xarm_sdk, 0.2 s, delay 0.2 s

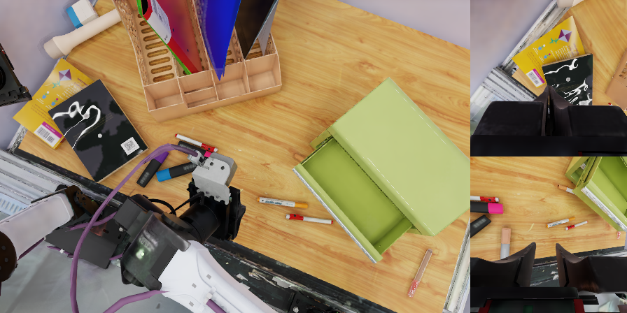R 158 6 146, 68 -24 -69, 2 -94 35, 39. L 191 492 153, 31 30 -90, 70 -71 0, 0. Camera 155 1 749, 15 6 -99, 40 -92 0
right.set_servo_cartesian([158.3, 6.3, 146.5, 153.0, -39.5, 19.0])
right.set_gripper_position(365)
left.set_servo_cartesian([191.4, 492.4, 152.8, 180.0, -25.4, 44.7])
left.set_gripper_position(0)

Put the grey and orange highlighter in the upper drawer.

right.set_servo_cartesian([99.2, 76.7, 101.8, 175.4, -34.7, -3.5])
right.set_gripper_position(417)
left.set_servo_cartesian([191.3, 492.3, 152.9, 180.0, -25.5, 44.7])
